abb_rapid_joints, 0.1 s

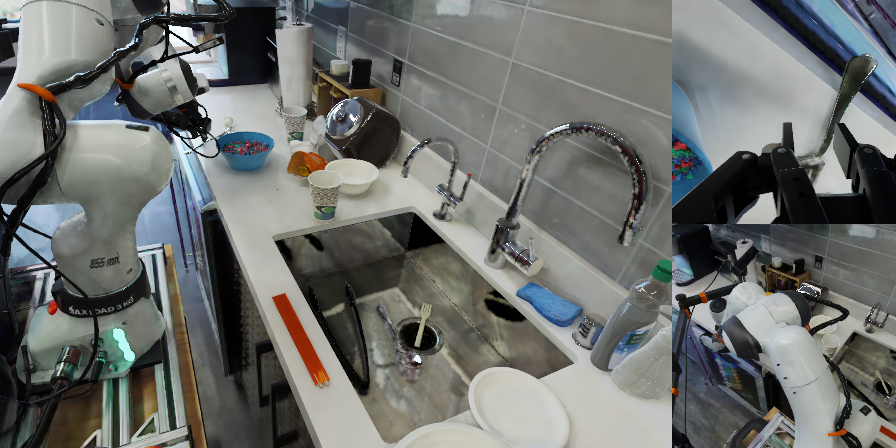R joints 80 41 -8 -102 -23 166 52, 229 714 230, 27 33 -90, -69 72 6, 34. Camera 116 -611 798, 34 75 -57, 93 -37 6
MoveAbsJ [79.6,40.8,-8.4,-102.1,-23.3,165.6,51.7], vmax, fine, tool0;
g_MoveTo 34.2;

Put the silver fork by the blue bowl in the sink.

MoveAbsJ [81.6,47.9,-9.8,-89.3,-21.5,157.0,55.0], vmax, fine, tool0;
g_MoveTo 34.3;
